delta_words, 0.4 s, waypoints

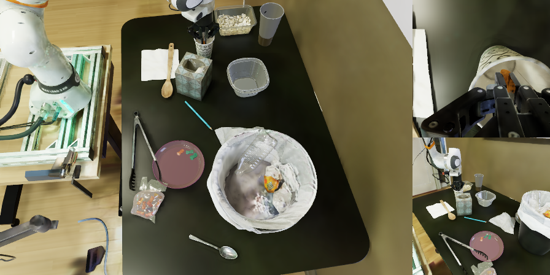R -15 911 920, 0 100 0, 99 0 10, 11. Camera 994, 0 89 45, 100 0 0

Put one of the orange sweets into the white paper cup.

R right 0 open 13
